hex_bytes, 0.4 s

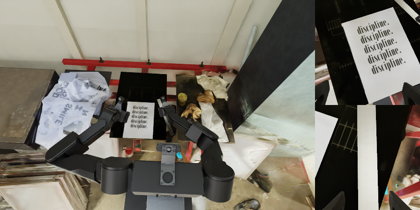R 73 1204 662, -15 86 48, 95 -1 31, 48. L -196 1009 537, 23 82 53, 91 1 -41, 84. Camera 1238, 2 86 51, 100 -2 0

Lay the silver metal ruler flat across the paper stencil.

7C582287280080080082080080080080080080025F
